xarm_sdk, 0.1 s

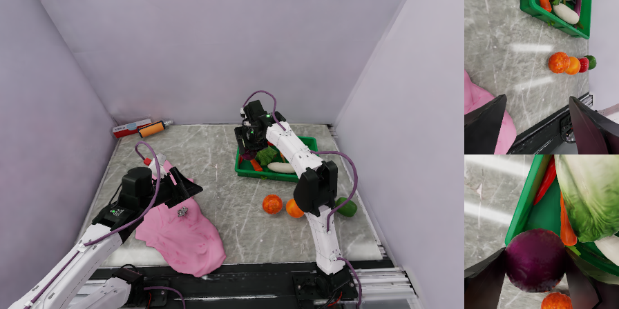R 486 -86 138, 43 21 -88, 27 -96 -10, 67. L 263 122 204, 64 -60 -47, -7 -66 75, 75. Camera -73 5 823, 62 -3 -79, -4 -100 1
right.set_servo_cartesian([485.6, -85.5, 138.5, -173.6, -28.2, 12.8])
right.set_gripper_position(665)
left.set_servo_cartesian([263.5, 122.5, 204.4, 122.2, -27.6, 30.5])
left.set_gripper_position(743)

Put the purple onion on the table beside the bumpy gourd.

right.set_servo_cartesian([490.9, -87.7, 152.4, -173.5, -29.8, 12.7])
right.set_gripper_position(562)
left.set_servo_cartesian([263.4, 122.5, 204.3, 122.2, -27.6, 30.5])
left.set_gripper_position(747)
